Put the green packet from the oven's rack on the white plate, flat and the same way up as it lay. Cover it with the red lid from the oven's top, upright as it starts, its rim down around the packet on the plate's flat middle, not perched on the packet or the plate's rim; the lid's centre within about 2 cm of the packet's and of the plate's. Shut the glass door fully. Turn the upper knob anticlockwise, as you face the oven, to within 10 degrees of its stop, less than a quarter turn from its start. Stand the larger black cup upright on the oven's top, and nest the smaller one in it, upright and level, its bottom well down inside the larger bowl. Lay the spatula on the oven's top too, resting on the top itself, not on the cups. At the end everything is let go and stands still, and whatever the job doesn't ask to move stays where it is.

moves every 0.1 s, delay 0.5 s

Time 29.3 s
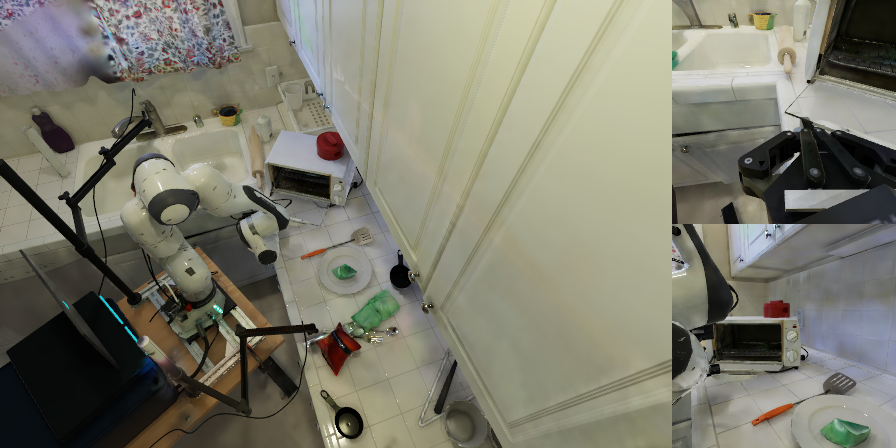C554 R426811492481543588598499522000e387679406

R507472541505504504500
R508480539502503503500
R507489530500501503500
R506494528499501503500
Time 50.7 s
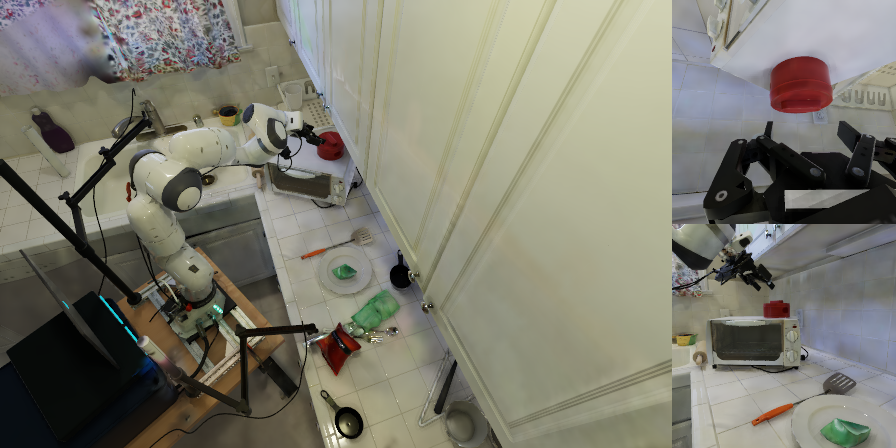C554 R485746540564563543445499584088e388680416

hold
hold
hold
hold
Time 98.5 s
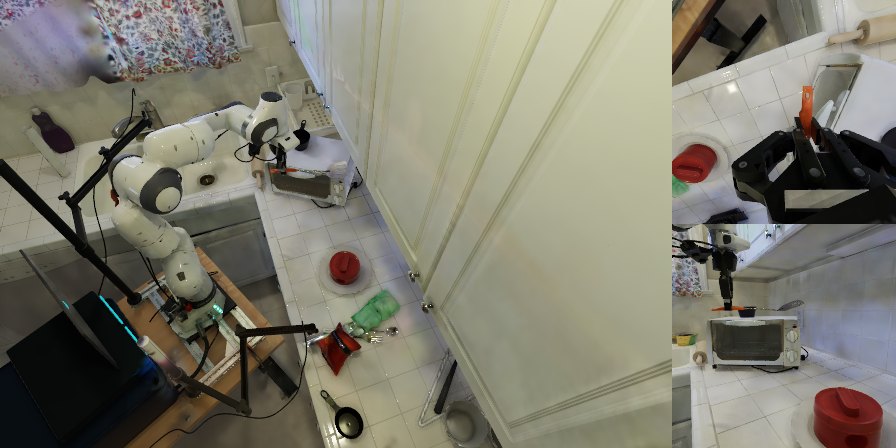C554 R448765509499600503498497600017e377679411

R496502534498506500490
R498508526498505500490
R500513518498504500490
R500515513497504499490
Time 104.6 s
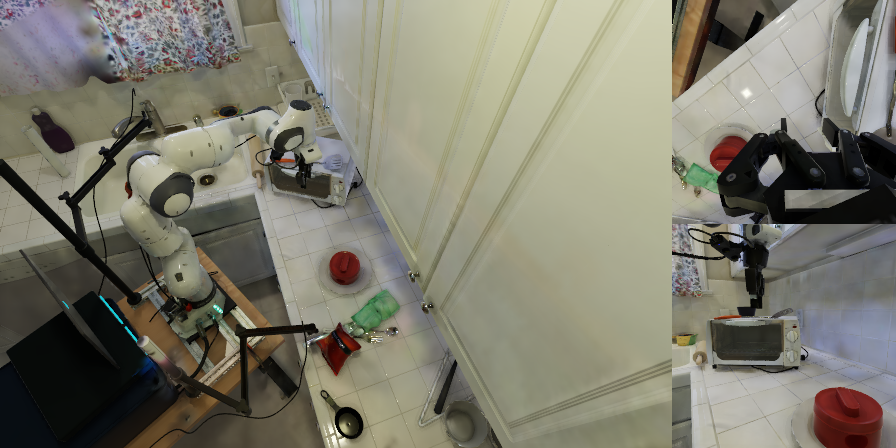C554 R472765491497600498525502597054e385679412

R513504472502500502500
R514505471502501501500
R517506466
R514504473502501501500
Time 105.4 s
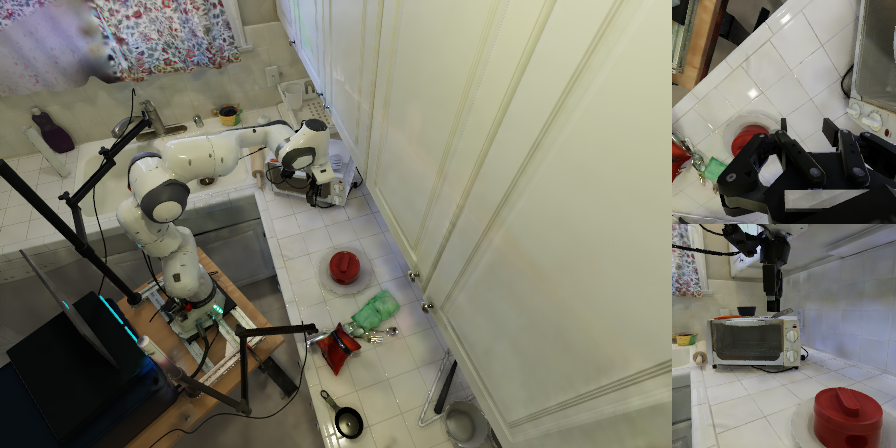C554 R483767470495600498530503595054e385679408

R515505470501500500500
R516505469501501500500
R519506464
R516505471
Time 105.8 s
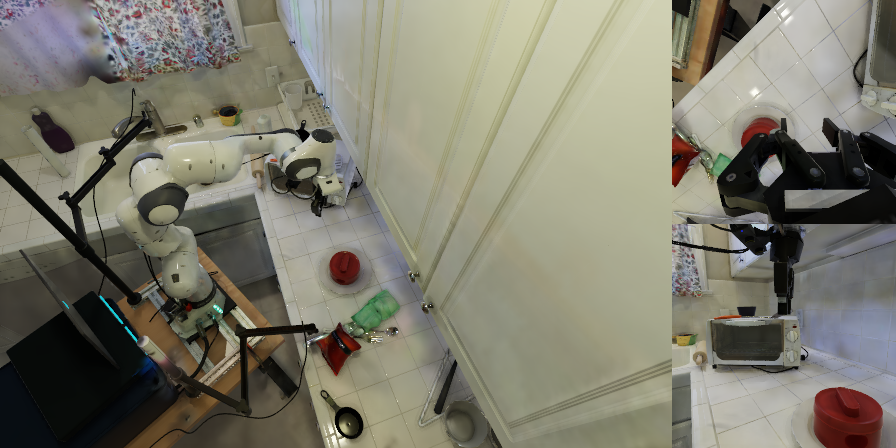C554 R488768460495600499533503594054e385679407

R517506469500500500500
R519508468500500500500
R522509464500501500500
R519509471
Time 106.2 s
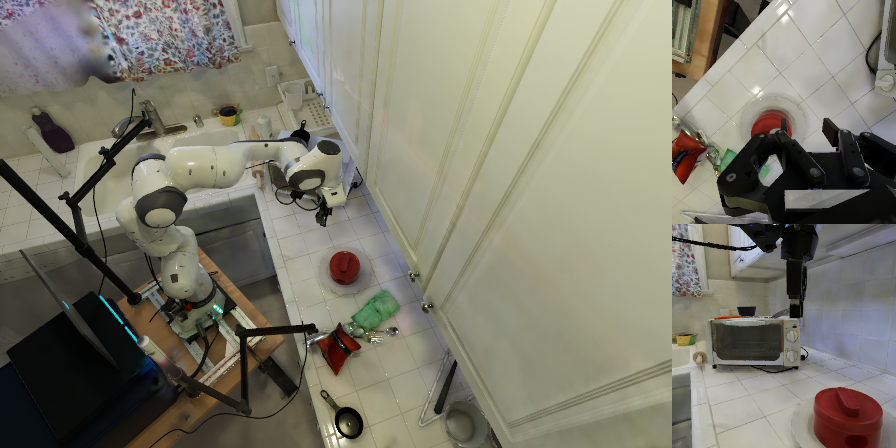C554 R493770450495600500536502593054e386679406

R520510469500500500500
R521510467500500500500
R524510462500500500500
R520508470
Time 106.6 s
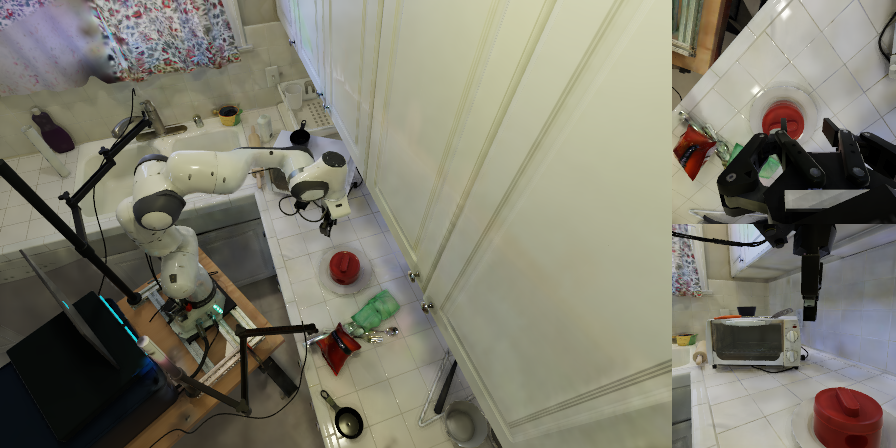C554 R497770439496600501539501592054e387679404

R522508468499500500500
R523508468499500500500
R526508463499500499500
R524507470
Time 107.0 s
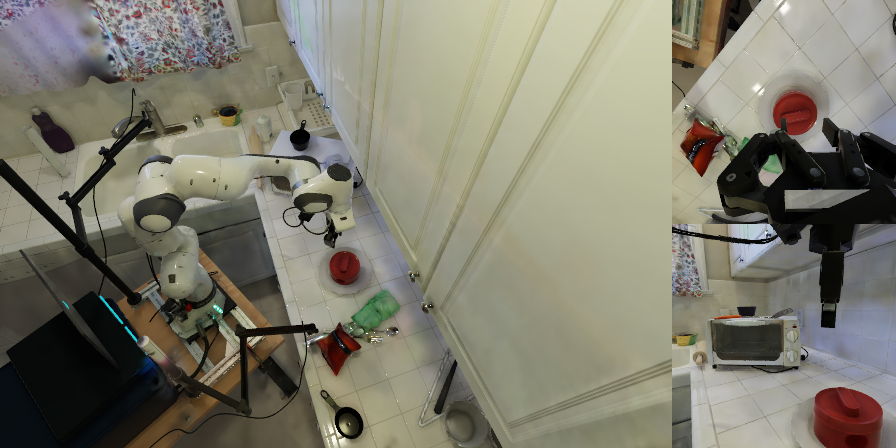C554 R501772429496600502542500591054e388679403

R525507467499500500500
R526507466499500501500
R528508461499501501500
R525507468
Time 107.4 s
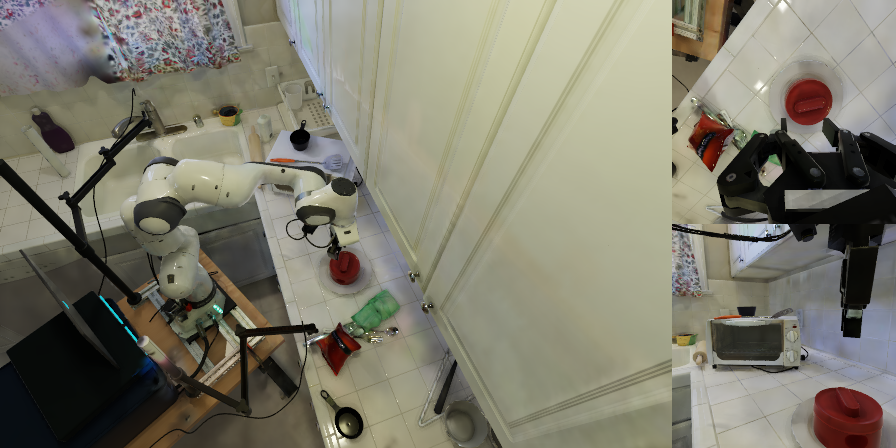C554 R505774418497600502545499590054e390679402

R525508466499500500500
R526508465499500500500
R527508461
R524507468500500501500
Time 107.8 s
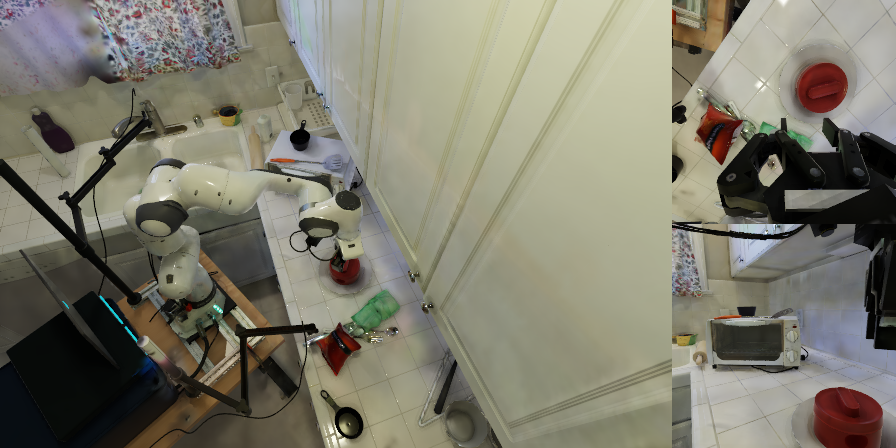C554 R509776407498600502547499588054e393680401

R525508467
R525509465500500501500
R527509461500501501500
R524508469
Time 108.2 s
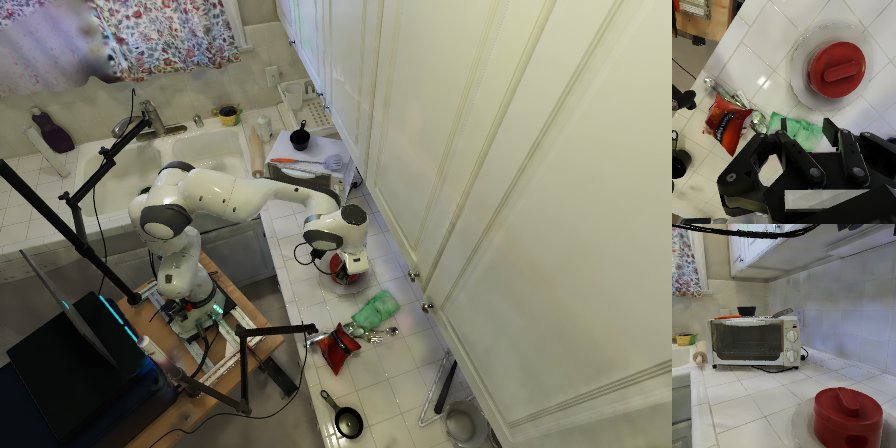C554 R513778396499600502550499587054e397681399

R523508468501501501500
R522509466
R521509461501501501500
R519508468
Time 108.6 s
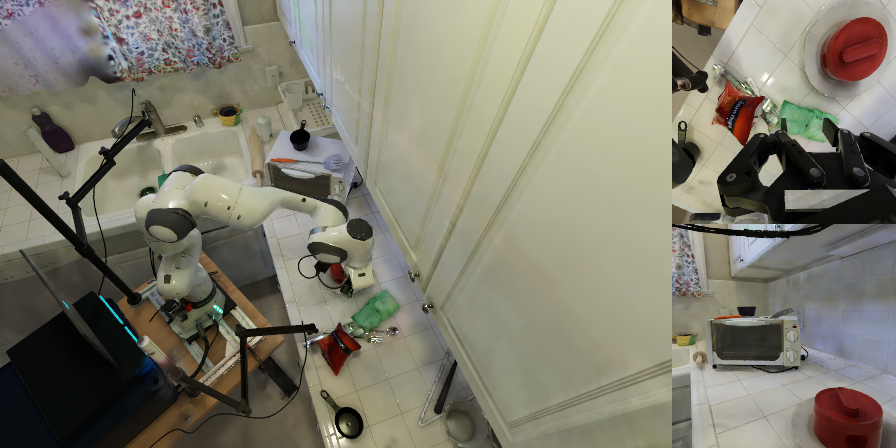C554 R517779385499600501552500586054e402682398

R517508466501501502500
R515508465
R514509460502501502500
R512508468
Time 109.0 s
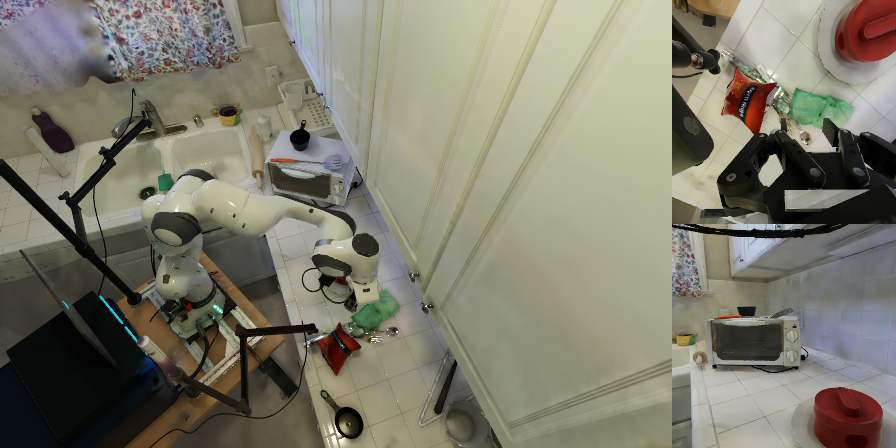C554 R521781374499600500554500584054e406684396

R509508466502501502500
R506507465502501502500
R503507460502501502500
R504506469
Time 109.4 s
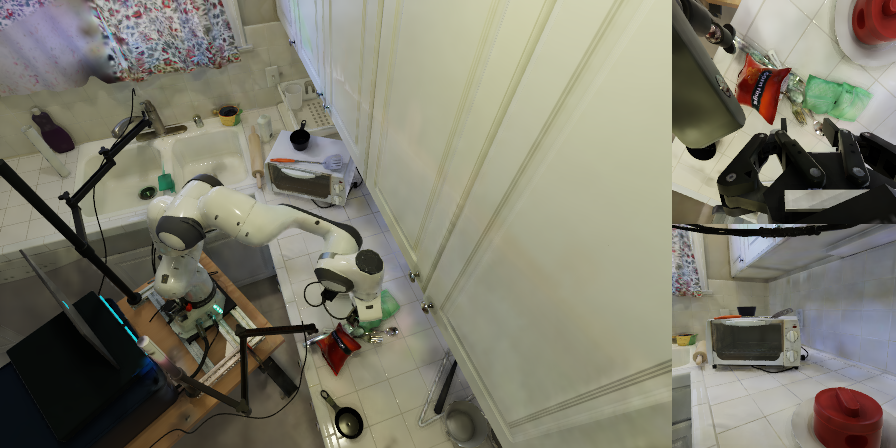C554 R523783362499600500557500582054e410686394

R502506467502501502500
R500507466501501502500
R498507461501502502500
R500507469
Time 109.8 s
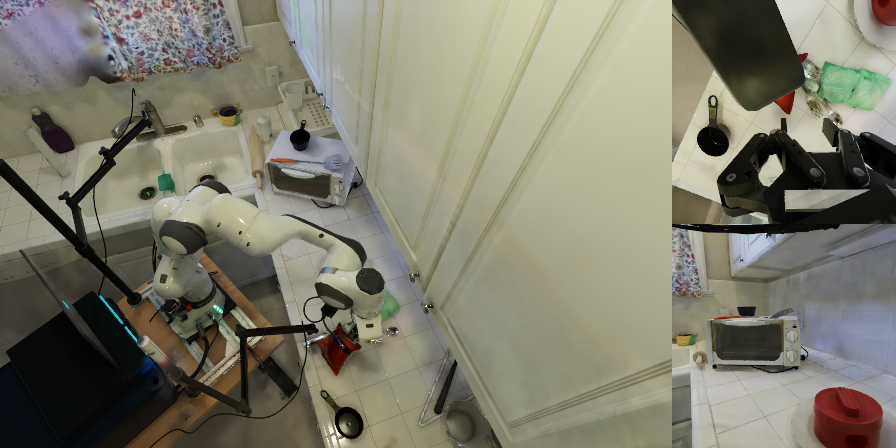C554 R523784350499600500560500580054e413688391

R499507468502501502500
R497507466502501502500
R495507461502501502500
R497506469502500502500
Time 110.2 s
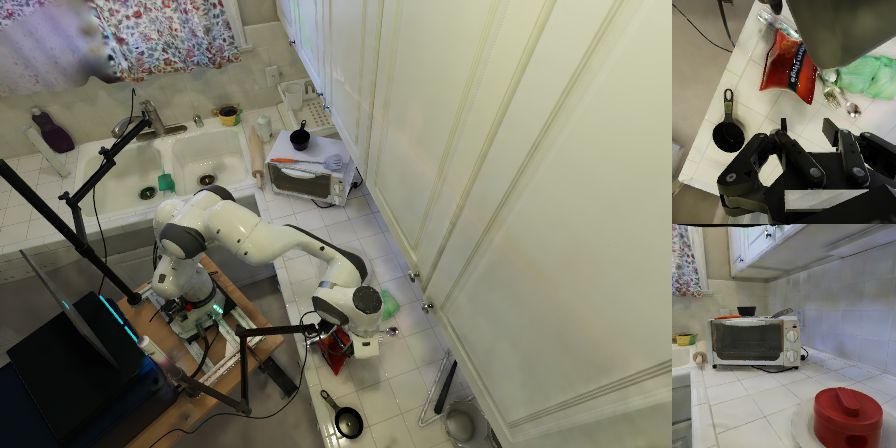C554 R520786339499600500563500578054e415689388

R496506468502501502500
R495507467502501502500
R494507464502501502500
R496506470502500502500
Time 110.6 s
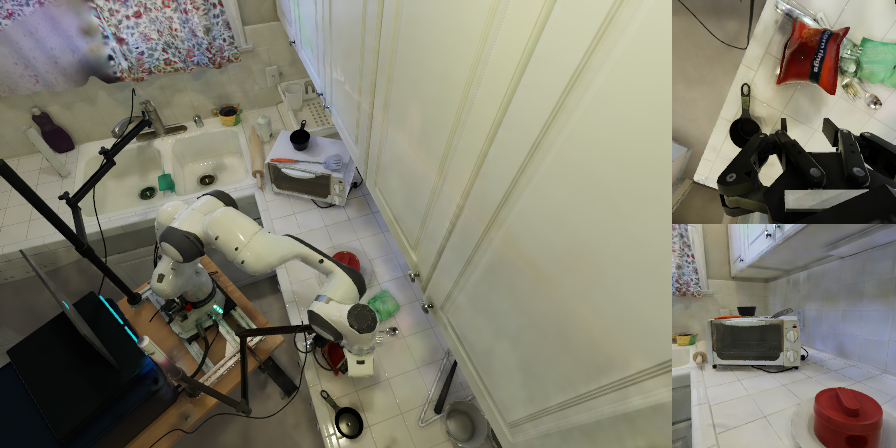C554 R517787328499600500566500575054e416690386

R497506473503500502500
R499505478503500502500
R500505480502500502500
R501505482502499502500
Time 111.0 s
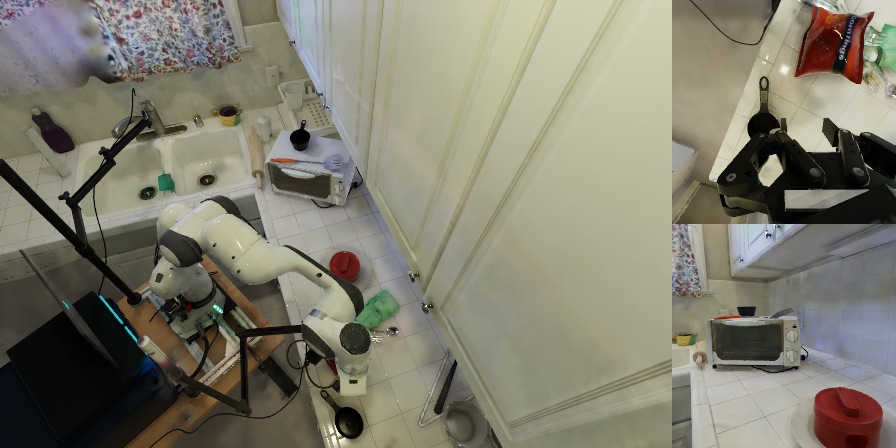C554 R513788317499600500569500573054e417691383

R502505486502499502500
R504504491502498502500
R505504493503498502500
R505503494503498502500
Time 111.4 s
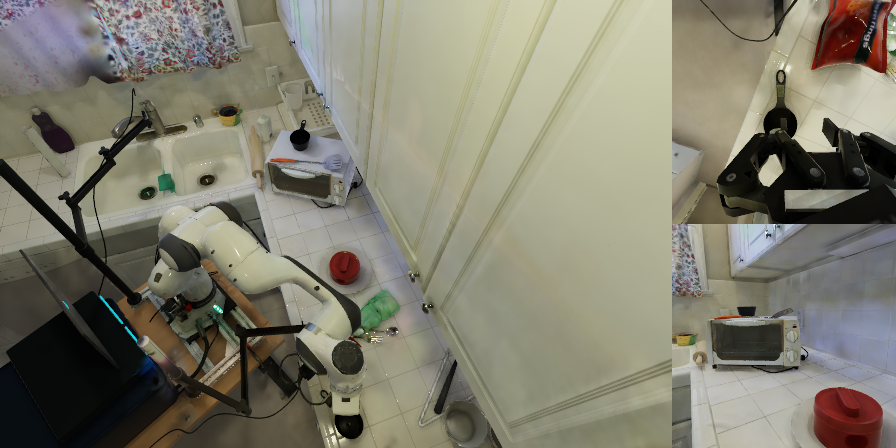C554 R509789308500600500571500571054e417693380

R504503493503498502500
R504504492502498502500
R504504491502498502500
R505504494502498502500
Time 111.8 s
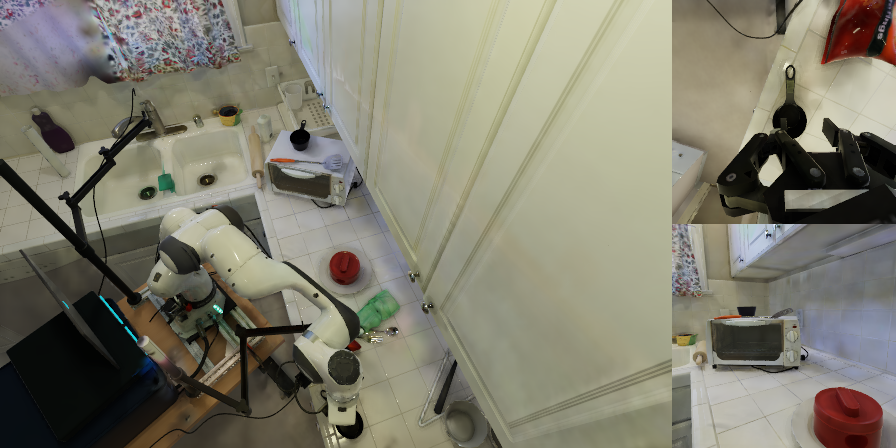C554 R508789303499600500572500570054e418694378

R506504497502498502500
R507503499502498502500
R507503501502498502500
R507503501502498502500
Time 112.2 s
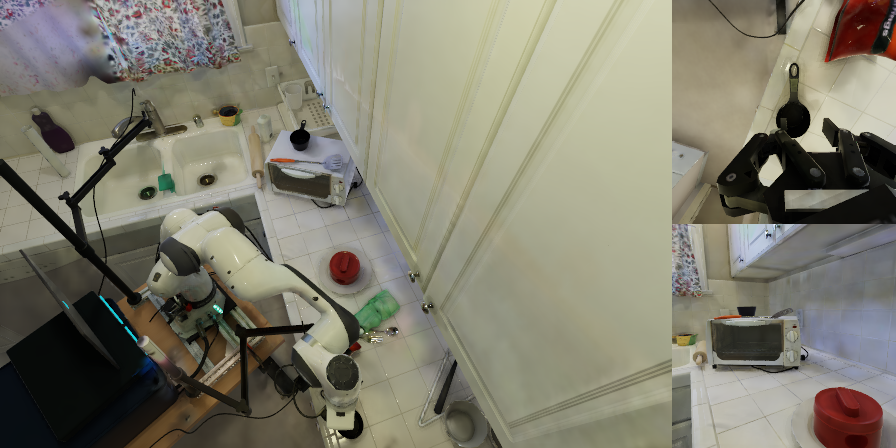C554 R507789301499600501572500569054e418694377

R507503501503498502500
R507502500502498502500
R506501498
R504500498
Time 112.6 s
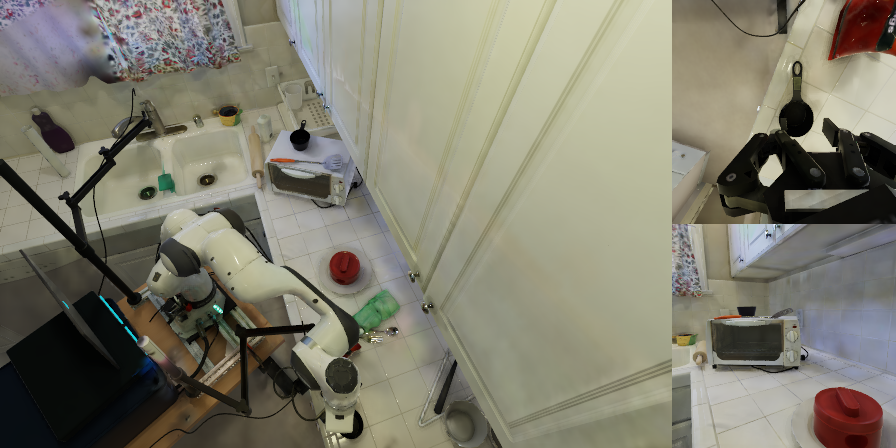C554 R506790299499600500573500569054e419695377

R502499499
hold
R499498500
R498498501
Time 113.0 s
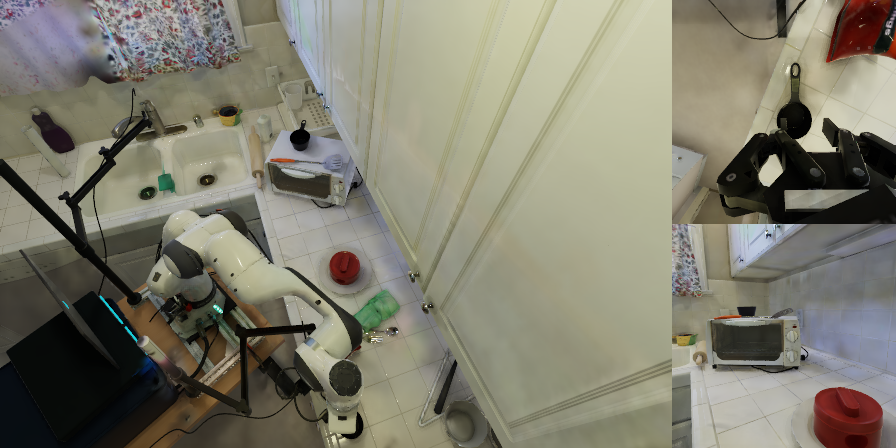C554 R507791300498600502572500570054e420696376

R498499501
R499499502
R499499502
R499499502
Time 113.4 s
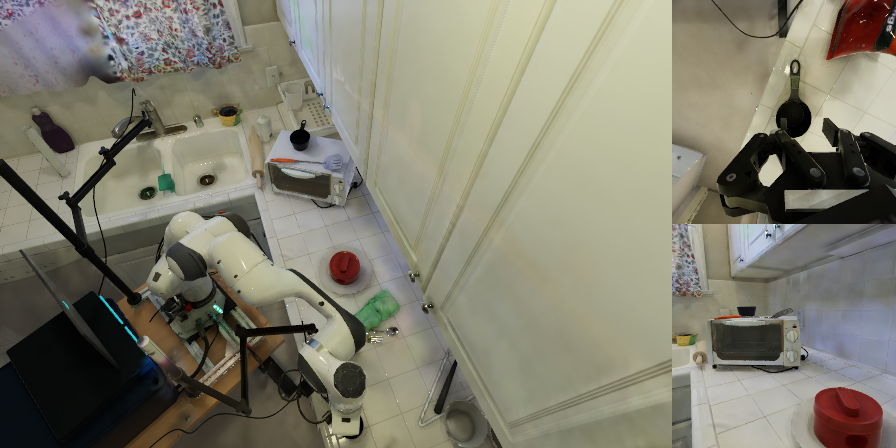C554 R508791299497600502571500570054e422697376

R499500502
R499500502
R495509506
R490518510
R485531514
R483539517
R485534515
R486534514
R489530512499500497500
R490527510498500497500
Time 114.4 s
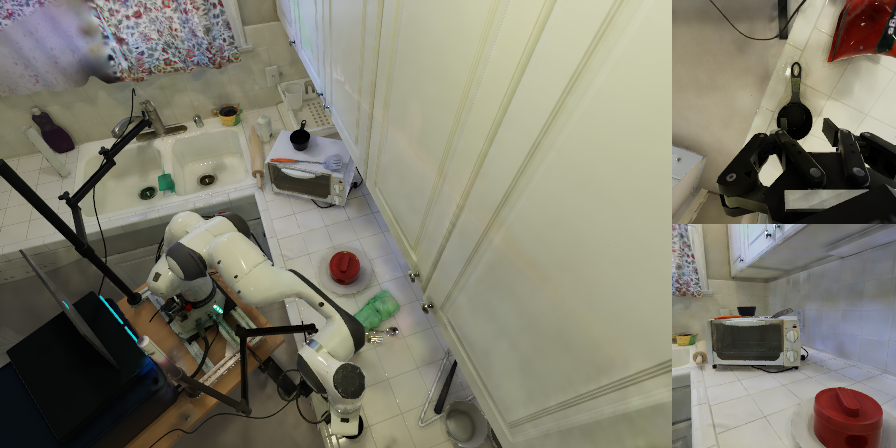C554 R507793300496600503571501570054e422697376

R493525508498500497500
R496521506498500497500
R499518505499500497500
R500515503
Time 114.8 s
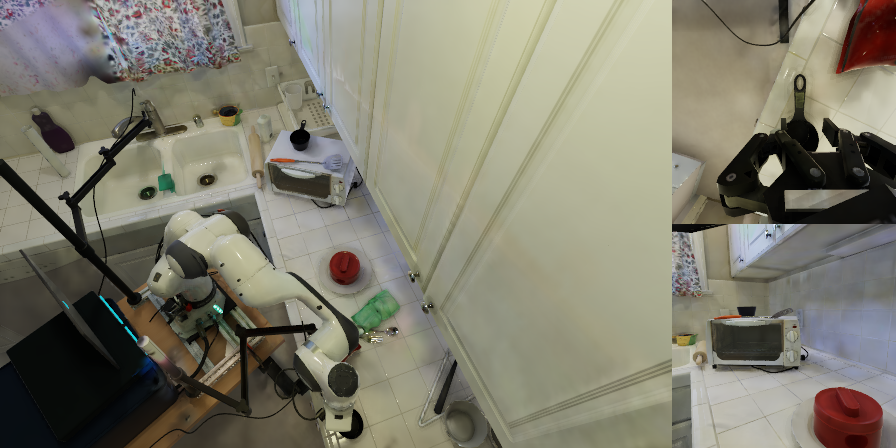C554 R503804304495600504571501570054e422697377

R502512502
R503513501
R503514500
R503515500
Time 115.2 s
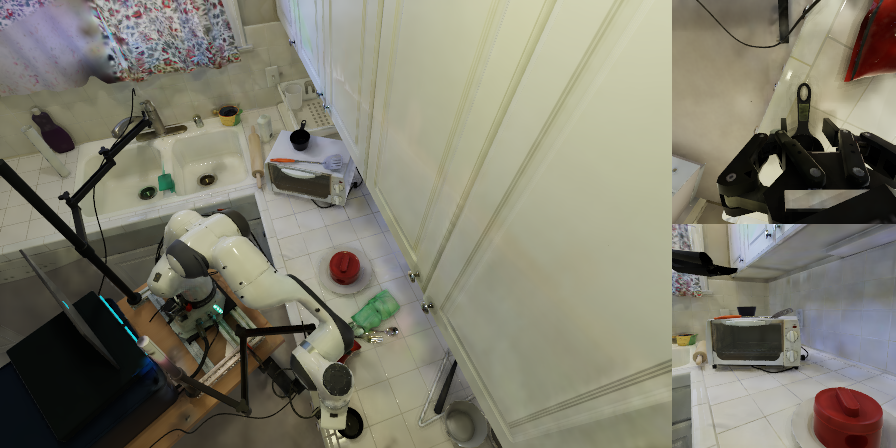C554 R500811305495600504572501570054e422697377

R503516499
R504513499
R504511499
R504508499
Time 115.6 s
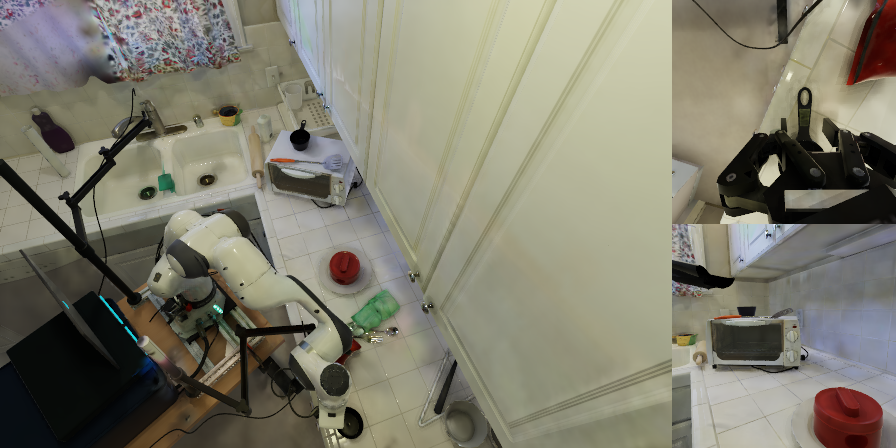C554 R500813306496600504572500569054e422697377

R504506499
R504506499498500498460
R504506499498500498460
R503506499498500499460
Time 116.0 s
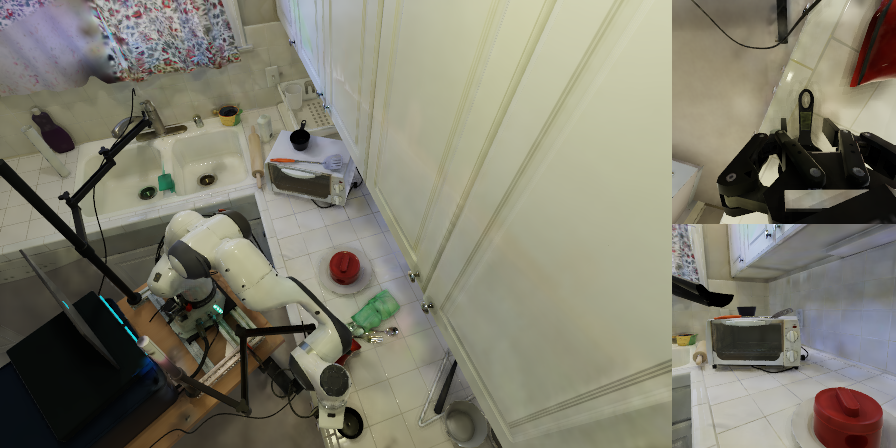C554 R499816307496600504572500569054e423697377

R502504499499500499460
R501502499499500500469
R500500499500500500478
R500500499500500500483
